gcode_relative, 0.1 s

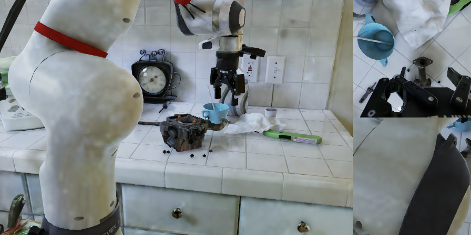R 636 -115 122, 0 0 -100, -68 -73 0, 88. Camera -369 -282 429, 89 30 -34, 32 -95 0

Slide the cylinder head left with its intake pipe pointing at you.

G91 G1 X0.3 Y0.3 Z-10.2 A0.0 B-0.2 C0.1 S87.4
